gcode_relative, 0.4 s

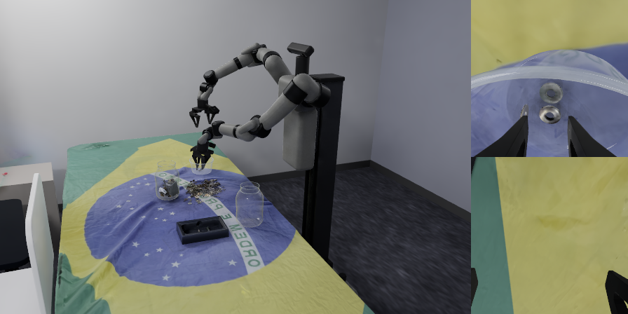R 306 -475 190, 0 -1 -100, 91 42 -1, 89. L 382 -282 27, 11 -12 -99, -69 70 -16, 27. Camera 918 1697 822, -32 -88 -34, -94 34 0

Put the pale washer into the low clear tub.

T2 G91 G1 X-3.1 Y8.7 Z54.8 A-0.1 B-0.1 C0.0 S27.4
